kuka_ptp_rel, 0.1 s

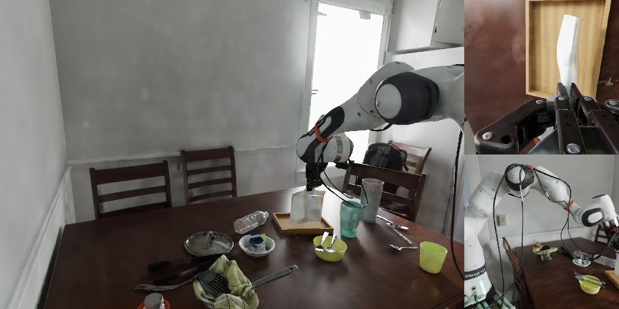R joints -30 38 -12 -92 11 154 -89, 516 609 198, 31 29 -91, -65 -63 -42, 9. Camera -562 178 581, 77 61 -22, 62 -78 2

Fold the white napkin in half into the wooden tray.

PTP_REL {A1 -0.45, A2 2.66, A3 0.15, A4 3.52, A5 0.01, A6 -0.76, A7 0.12}
GRIP(0.1)
